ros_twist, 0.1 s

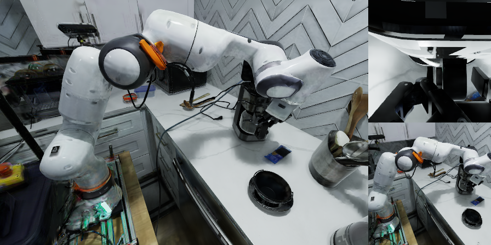R 702 -161 119, 20 38 -91, 90 -44 1, 55. Camera 151 -486 519, 36 73 -57, 89 -46 -2

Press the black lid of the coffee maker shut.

twist: {linear: {x: -0.090, y: -0.022, z: 0.159}, angular: {x: -0.22, y: -0.16, z: -0.05}}
gripper: {position: 0.047}
